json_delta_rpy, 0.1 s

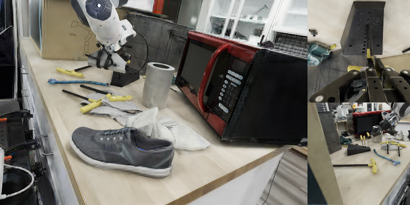R 560 113 112, 55 61 -57, -74 67 1, 5. Camera 156 -648 303, 60 71 -38, 80 -57 18

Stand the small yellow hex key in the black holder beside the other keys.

{"arm": {"position": {"x": 0.5, "y": 0.2, "z": -1.9}, "grip": 0.00}}
